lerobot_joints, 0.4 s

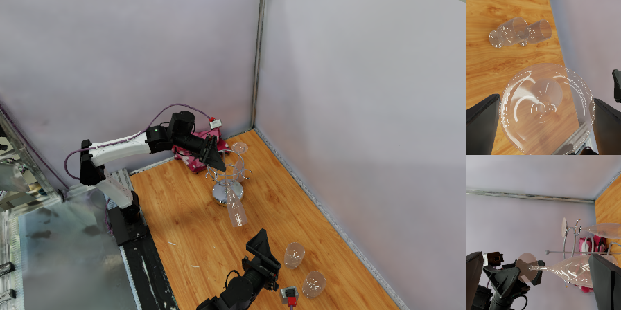R joints 8 55 52 0 -15 81, 330 -176 380, 91 41 -5, 1 -13 -99, 87. L joints -10 74 77 -21 32 -44, 357 133 370, 71 -66 -26, -24 -57 78, 70. Camera 88 -442 1174, 31 57 -76, 88 -47 0
{"right_j1.pos": 8.3, "right_j2.pos": 54.7, "right_j3.pos": 51.8, "right_j4.pos": 0.4, "right_j5.pos": -15.3, "right_j6.pos": 81.3, "right_grip.pos": 93, "left_j1.pos": -9.8, "left_j2.pos": 74.4, "left_j3.pos": 77.0, "left_j4.pos": -20.8, "left_j5.pos": 32.1, "left_j6.pos": -43.5, "left_grip.pos": 75}

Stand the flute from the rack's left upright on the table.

{"right_j1.pos": 11.0, "right_j2.pos": 52.9, "right_j3.pos": 49.0, "right_j4.pos": 3.1, "right_j5.pos": -16.7, "right_j6.pos": 89.0, "right_grip.pos": 93, "left_j1.pos": -14.2, "left_j2.pos": 85.2, "left_j3.pos": 72.4, "left_j4.pos": 8.1, "left_j5.pos": 34.7, "left_j6.pos": -79.2, "left_grip.pos": 31}
